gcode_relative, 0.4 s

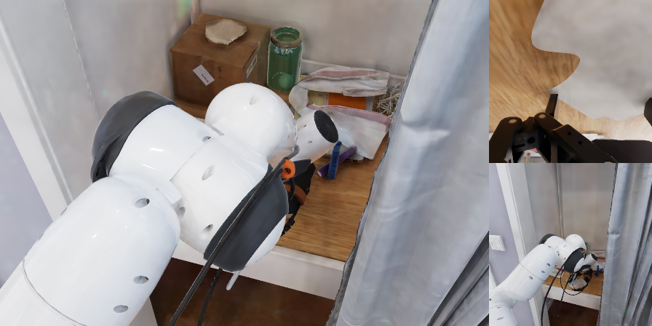R 637 148 5, -12 57 -81, -98 -19 0, 85. Camera 59 -275 877, 56 37 -74, 55 -83 0

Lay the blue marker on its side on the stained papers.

G91 G1 X-0.1 Y0.0 Z-0.1 A0.0 B0.0 C0.0 S84.9
